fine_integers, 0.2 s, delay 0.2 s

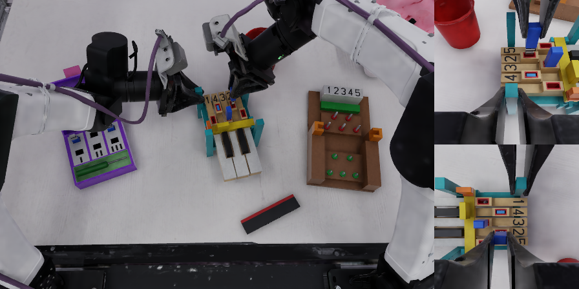R 362 -34 130, -17 72 -68, 98 20 -3, 13. L 372 35 93, 21 -94 -26, -98 -22 1, 12. Camera -3 6 699, 40 -1 -92, -1 -100 1
36172,-3395,13027,-15289,-18583,-6431,1319,37191,3478,9275,15832,-12541,12072,1189

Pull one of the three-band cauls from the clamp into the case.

35844,-3397,14035,-15240,-18602,-6565,0,37191,3478,9275,15833,-12540,12072,0
